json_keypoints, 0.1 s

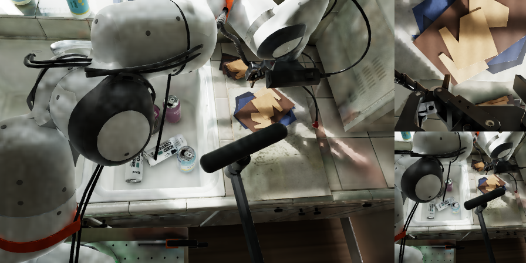R 511 -509 79, 4 -9 -100, -6 99 -9, 87. Camera 29 -212 740, 42 -11 -90, -1 -99 11
{"arm": {"points": [506.2, -498.7, 198.7, 513.9, -562.3, 84.0, 507.7, -456.1, 74.5]}}

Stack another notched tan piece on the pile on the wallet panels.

{"arm": {"points": [475.5, -517.0, 198.2, 499.7, -569.9, 80.3, 457.0, -471.7, 76.3]}}
